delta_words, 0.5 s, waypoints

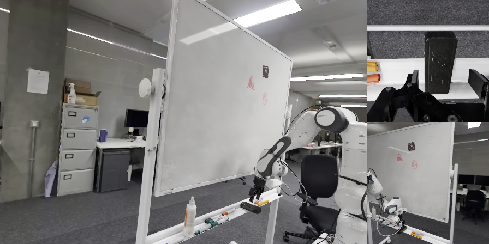R 514 509 1178, -9 99 10, -77 -1 -64, 72. Camera 577, 1 5 100, 99 -12 0

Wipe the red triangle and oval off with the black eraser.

R right 3 down 44 near 1 cw 1 open 1
